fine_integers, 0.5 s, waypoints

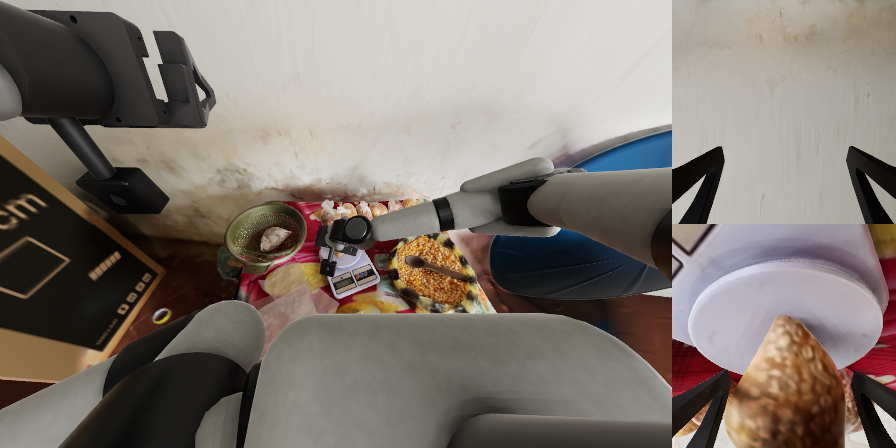R 458 39 70, 46 -15 -88, 30 95 0, 89. L 319 251 522, 95 1 -33, -1 100 1, 89. Base. Camera 62 60 575, 70 -1 -72, -1 -100 1
45845,3922,6954,3966,26161,-1058,8871,31889,25075,52214,-58,19024,150,8917,0,0,0

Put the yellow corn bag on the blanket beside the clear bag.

46619,2953,7089,4950,30824,-58,9000,31980,25066,52148,-60,19034,152,8917,0,0,3
